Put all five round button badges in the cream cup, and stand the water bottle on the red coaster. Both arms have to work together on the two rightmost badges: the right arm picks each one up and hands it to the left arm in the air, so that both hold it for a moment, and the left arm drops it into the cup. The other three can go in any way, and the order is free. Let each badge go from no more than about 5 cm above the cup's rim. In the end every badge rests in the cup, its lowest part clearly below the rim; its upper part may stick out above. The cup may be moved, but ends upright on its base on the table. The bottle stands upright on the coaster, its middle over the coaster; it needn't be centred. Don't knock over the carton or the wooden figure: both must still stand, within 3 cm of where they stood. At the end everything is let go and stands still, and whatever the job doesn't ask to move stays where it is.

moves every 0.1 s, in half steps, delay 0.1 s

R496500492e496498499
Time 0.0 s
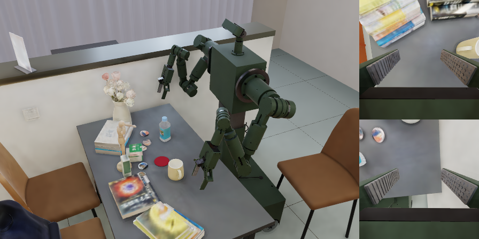C535 R464794738471595489466501594086e506782762 L517792529469594489465499594087e574777543

R485502471500496500500e489496494
R470506442501490498500e481490489
R462512416501488496500e470484483
R460518398502488494500e466480477
R460524388502488494500e461476473
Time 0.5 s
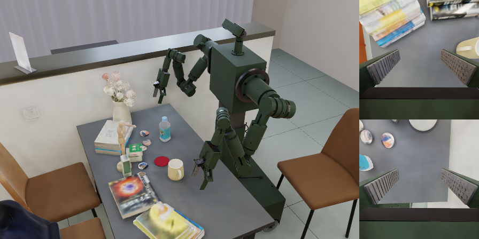C535 R456797720475596487458501591086e501778758 L517792529469594489465499594087e574777543

R461532384503488492500e459472472
R464542387503492491500e457468472
R466548394505496493500e459466472
R469554408506500494500e461464473
R470554425506504494500e463464472
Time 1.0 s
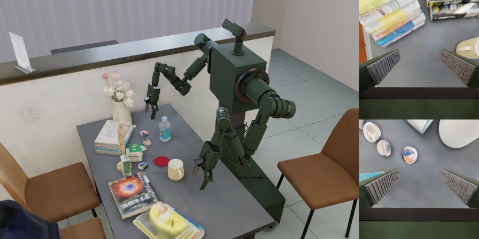C535 R446810689482598489453502588086e490770751 L517792529469594489465499594087e574777543

R468552442505506493500e469464474
R467546456504508495500e472468477
R470536472505508498500e479472482
R476526483503508499500e484480486
R484514492e492488493
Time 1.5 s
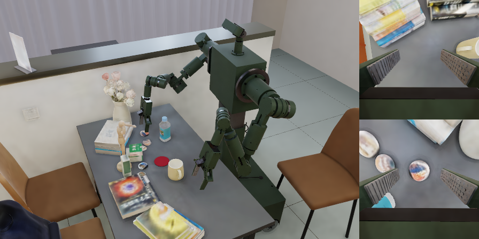C535 R438821678485599493459500591086e483762746 L517792529469594489465499594087e574777543

R494506498e497496497
hold
hold
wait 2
R500502500502500501491
R500504500502500501491
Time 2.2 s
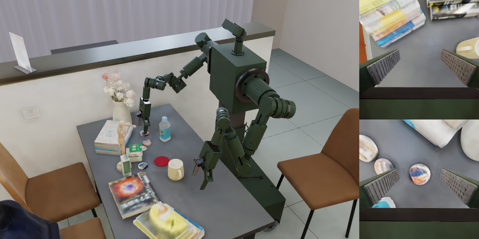C535 R437822677485599494459500591085e483761745 L517792529469594489465499594087e574777543

R500504500500500500493
R500504500
R500504500
R500506500
R500506500
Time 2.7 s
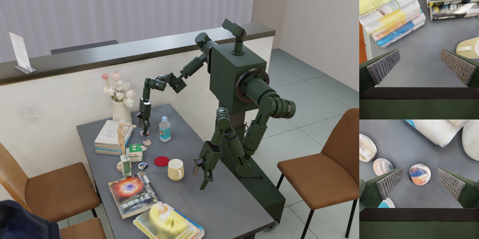C535 R437823677485599494459500591075e483762745 L517792529469594489465499594087e574777543

R500506500
R500506500
R500504500
R500504500
R500506500
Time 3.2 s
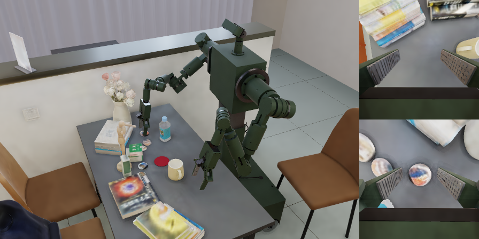C535 R437824677485599494459500591075e483762745 L517792529469594489465499594087e574777543

R500506500
R500504500
R500504500
R499506502
R499506502
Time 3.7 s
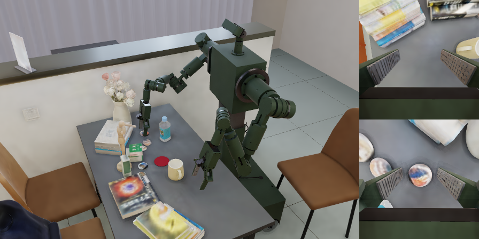C535 R437826677485599494459500591075e484762745 L517792529469594489465499594087e574777543

R500506500
R500506500
R500504500
R500504500
R500506500
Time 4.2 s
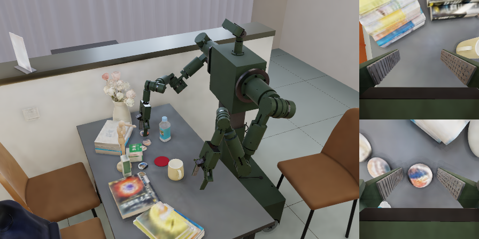C535 R437827677485599494459500591075e484763745 L517792529469594489465499594087e574777543

R500506500
R499506502
R499504502
R500504500
R500506500
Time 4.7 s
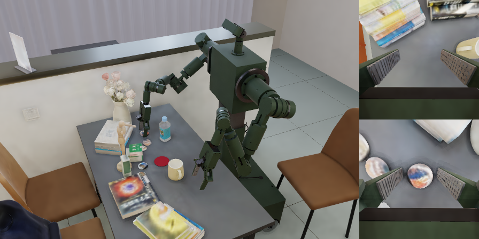C535 R437828677485599494459500591075e484763746 L517792529469594489465499594087e574777543

R500506500
R500506500
R502506501
R502504501
R500504500
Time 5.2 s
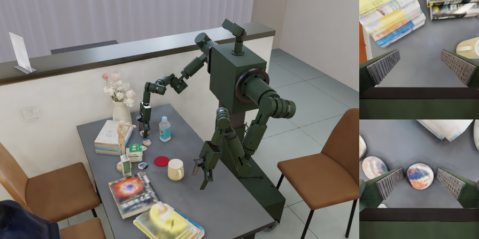C535 R437829677485599494459500591075e485764746 L517792529469594489465499594087e574777543

R500506500
R500506500
R500500500
R500500500
hold
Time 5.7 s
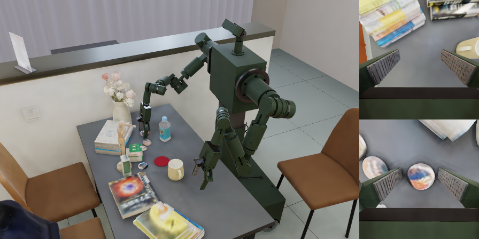C535 R437830677485599494459500591078e485764746 L517792529469594489465499594087e574777543

R500500500
R502498501
R502496501
hold
hold
hold
R500502500
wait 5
R497498501500500500495
R497492503500502500495
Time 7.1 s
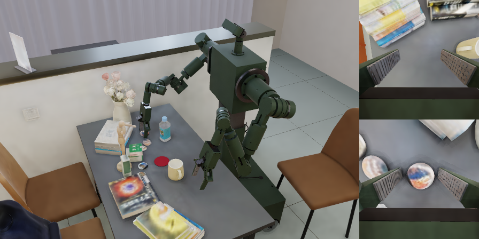C535 R437829677485599494459500591077e485764746 L517792529469594489465499594087e574777543

R499494502500502500494
R500498500500500500494
R500500500500500500495
R500498500500500500494
R500498500500500500494
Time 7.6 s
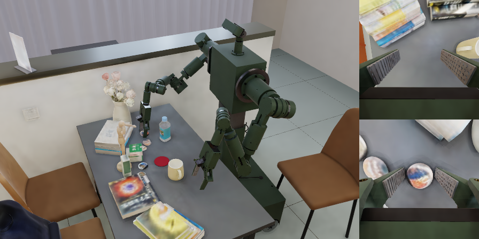C535 R437829677485599494460499592067e484763745 L517792529469594489465499594087e574777543

R500498500500500500495
R500498500500500500494
R500498500500500500494
R500498500500500500494
R500498500500500500494
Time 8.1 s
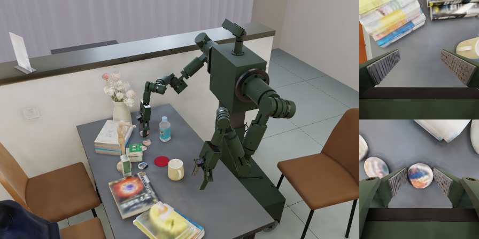C535 R437828677485599494460499592059e484763745 L517792529469594489465499594087e574777543

R500480500500500500495
R500462500500500500495
R513440477493494502507
R527424455487490506500
R531426445485490505500
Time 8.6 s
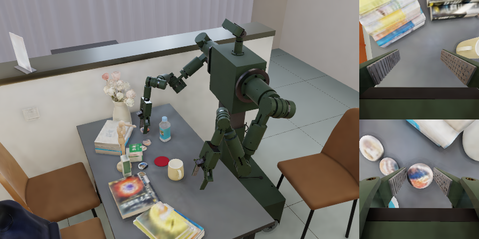C535 R440816673484598489457503590059e483761744 L517792529469594489465499594087e574777543

R531430443482490502500
R534432440480490501500
R538434435479492499500
R541438434480496497500
R540442436481498495500
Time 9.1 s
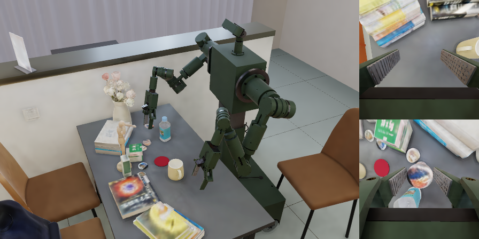C535 R450797655485594470450519585059e483759738 L517792529469594489465499594087e574777543

R544442437481498493500e515498459
R548440439482500491500e519498454
R552440440484502490500
R550438444486504491500
R529464468491502497500
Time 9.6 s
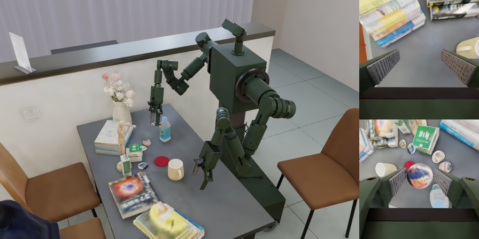C535 R464781639492589455454537581059e486758729 L517792529469594489465499594087e574777543

R506492494
hold
hold
hold
L494502506500504500500e499500502
L475504523501514503500e497502508
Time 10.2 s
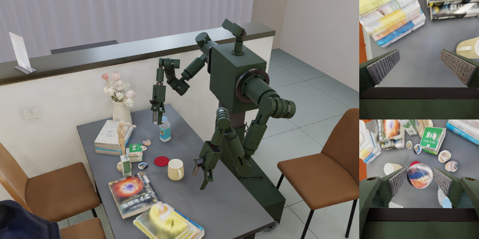C535 R465780638492588454454538580059e487757727 L516792529469594489466499594087e573777544

L449508546502530505500e495504513
L430514570504542508500e493504519
L417516595505550510500e492506527
L410514619505558515500e491506531
L408510641508564520500e490506535
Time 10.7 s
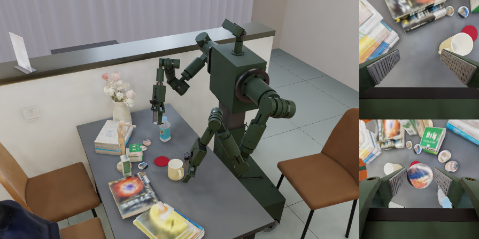C535 R465780638492588454454538580059e487757727 L495795552459591509509495599087e571778550

L410506659509566522500e489504536
L417498670512564526500e486502538
L427488678513562528500e488502540
L440480678514558531500e488500540
L453472672514552533500e491500537
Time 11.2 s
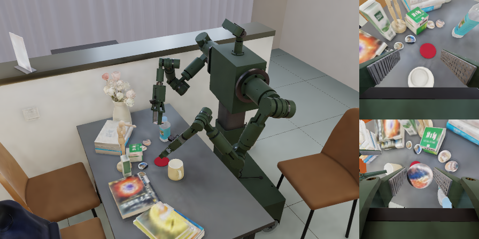C535 R465780638492588454454538580059e487757727 L473792601453574547567496574087e569779560

L464466659514544533500e492500535
L474464642514538531500e492498533
L482466621514530526500e492498529
L487470595511522521500e494496523
L491476567507516515500e494496517
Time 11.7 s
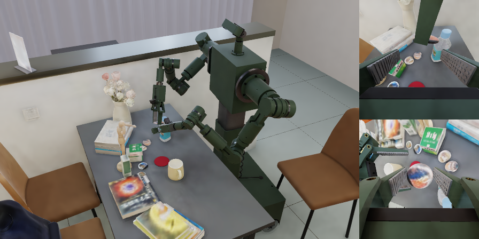C535 R465780638492588454454538580059e487757727 L465783638454553571587511548087e567779568

L495486538504508508500e497498509
L499494515e499500504
hold
hold
hold
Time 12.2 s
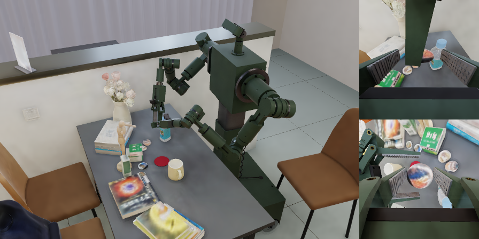C535 R465780638492588454454538580059e487757727 L465781643455551574588513545087e566778570

hold
L500500500500500500495
L500500500500500500495
L500500500500500500492
L500500500500500500492
L500500500500500500492
L500500500500500500492
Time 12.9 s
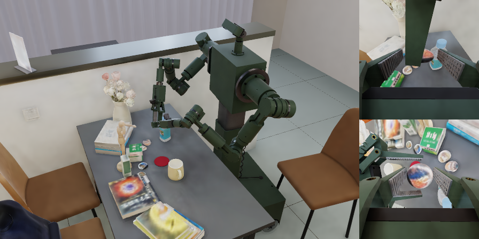C535 R465780638492588454454538580059e487757727 L465781643455551574588513545071e566778570

L500500500500500500492
L500500500500500500492
L500500500500500500492
L500500500500500500492
L500500500500500500492
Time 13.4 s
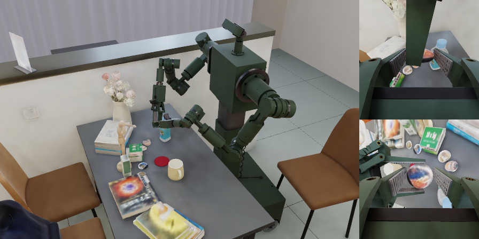C535 R465780638492588454454538580059e487757727 L465781643455551573588513545059e566778570

L500500500500500500493
L500500500500500500495
L500500500500500500495
L500500500500500500506
hold
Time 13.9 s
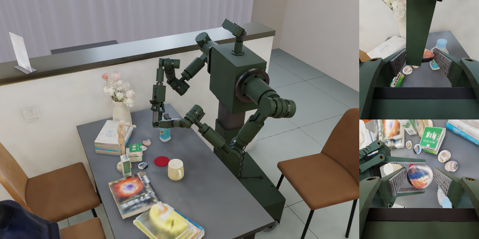C535 R465780638492588454454538580059e487757727 L465781643455551573588513545059e566778570

hold
hold
R501500498500500500514
R501500498500500500511
R500500500500500500508
hold
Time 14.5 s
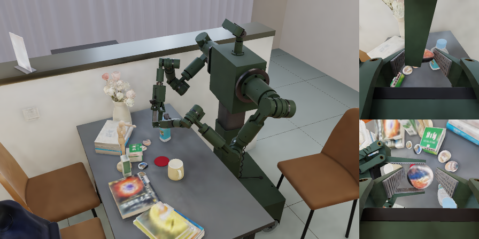C535 R465780638492588454454538580068e486756726 L465781643455551574588513545059e566778570

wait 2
R502466511
R503432522
R500456511
R500490500
hold
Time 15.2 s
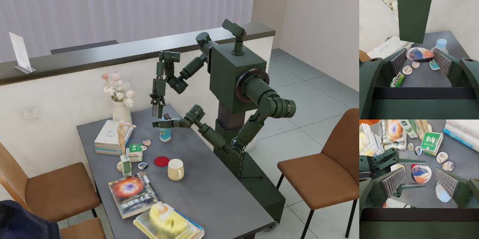C535 R465771641492588454454538580068e484753725 L465781643455551574588513545059e568779568

hold
L509516463499496496500e514508486
L534550370497482484500e547524453
L570578283491466471500e584534422
L603580252486460469500e601528409
L610560278482464474500e596516418
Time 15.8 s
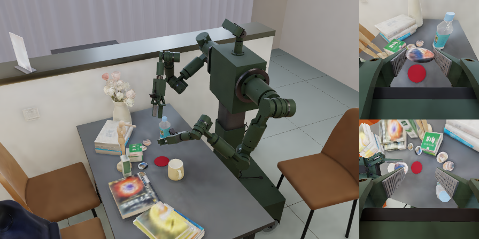C535 R465771641492588454454538580068e484753725 L479795601451563560578501563059e579783558

L578534360487478483500e561504448
L528510451496492494500e522500480
L503502492
L501500498
hold
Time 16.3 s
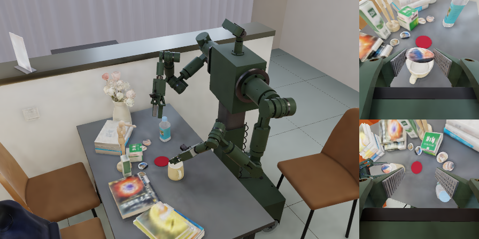C535 R465771641492588454454538580068e484753725 L489799584450570551571499570059e590785548

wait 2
L500500500500500500525
L500500500500500500525
L500500500500500500519
L500500500500500500505
hold
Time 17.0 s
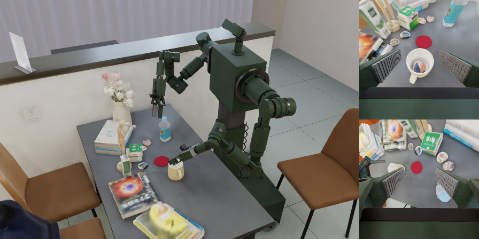C535 R465771641492588454454538580068e484753725 L489799584450570551571499570082e590785548

hold
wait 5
R498508499504498499500e499496497
R496530494510490502500e497492497
R491556490516482504500e496492499
R485582495524476504500e495488496
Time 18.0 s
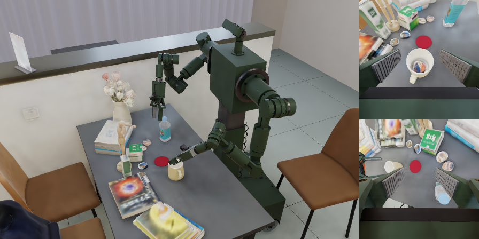C535 R464778639494591460447531579068e484751724 L489799584450570551571499570082e590785548

R476600502528472506500e493484495
R466608511528472506500e493484495
R456612527528472504500e493484495
R447608540526476503500e494482494
R444594548524480504500e493484495
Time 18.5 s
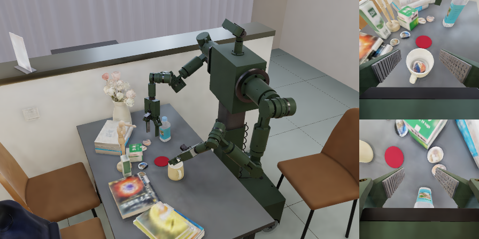C535 R454808644498599484426509567068e482747723 L489799584450570551571499570082e590785548

R446576549520484503500e496484494
R455554541516490502500e498488493
R473530527510494502500e499494496
R490510509e499500502
hold
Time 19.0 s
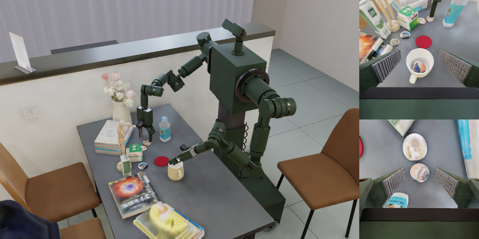C535 R445821653497600496420500560068e481745722 L489799584450570551571499570082e590785548

hold
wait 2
R500512500
R502524501
R502524501501500503500
R500522500
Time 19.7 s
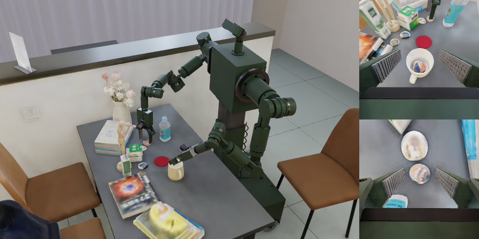C535 R444824653496600496420499560068e482746722 L489799584450570551571499570082e590785548

R502522501
R502516501
R500512500
R500508500
R500504500
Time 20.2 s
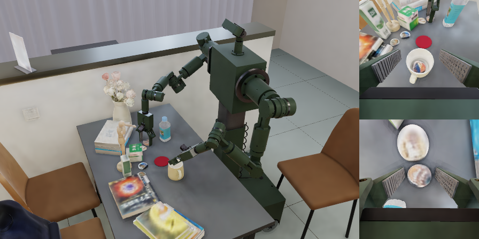C535 R444828653495600496420499560068e483747722 L489799584450570551571499570082e590785548

R500502500500500500495e492494505
R500500500500500500495e492492505
R497498503500500500495
R500498500500500500494
R502500501500500500494
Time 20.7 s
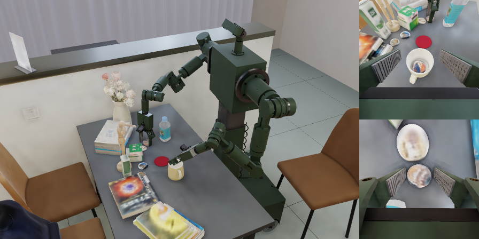C535 R444828653495600496420499560062e482747722 L489799584450570551571499570082e590785548

R500498500500500500494
R500498500500500500494
R499498502500500500495
R499496502500500500494
R500496500500500500494
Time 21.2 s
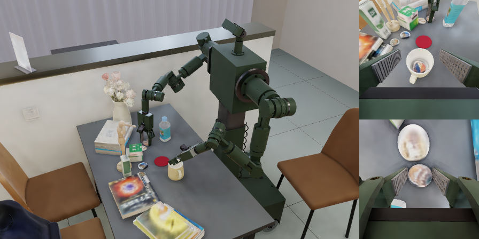C535 R445828653496600496420499560055e482747723 L489799584450570551571499570082e590785548

R507480505500500500495
R510462512500500500507
R523442502491510497500
R536424490483518494500
R539426476479520493500
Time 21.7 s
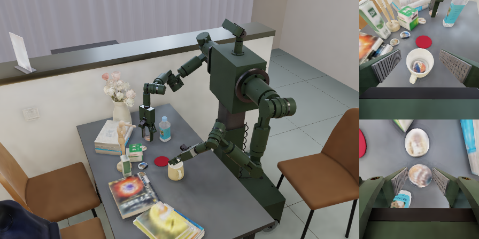C535 R450815653497600491425504566054e480747727 L489799584450570551571499570082e590785548

R541430464479520493500
R542434454479520493500
R544438444479522493500
R543442441480520491500e525514473
R540446438480520491500e529518468
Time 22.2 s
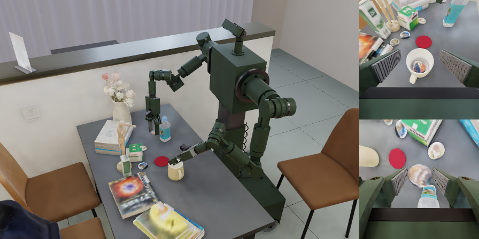C535 R461797640501596471441524577054e481749728 L489799584450570551571499570082e590785548

R542446437480522491500
R539442440480520491500
R522468468489510496500
R506494494e509504493
hold
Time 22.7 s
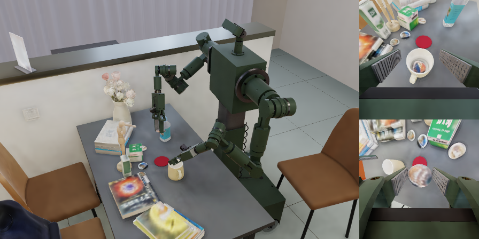C535 R468787629501591459454537581054e485752722 L489799584450570551571499570082e590785548

hold
hold
hold
L483496528503506503500e490500509
L445486599510520514500e463498531
L414470673515534524500e438494554
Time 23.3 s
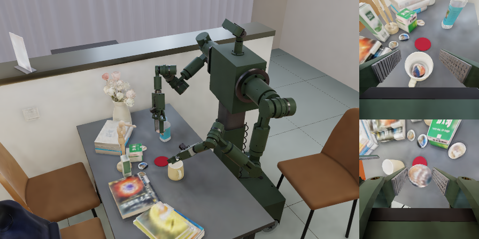C535 R468787628502591459454537580054e486752722 L483798594451566557576501565082e586784552

L412456708515538529500e426486565
L431450692513534528500e434482559
L461466626506522519500e456486539
L487486546502508507500e482494515
L500498506
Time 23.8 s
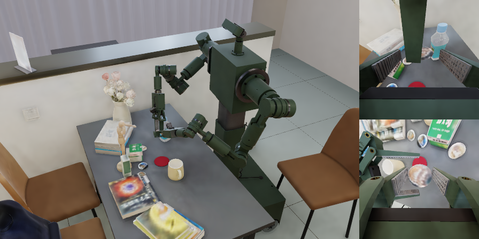C535 R468787628502591459454537580054e486752722 L468788633455551574588512545082e573782563

hold
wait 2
L500498500500500500495
L500498500500500500495
L500500500500500500492
L500500500500500500492
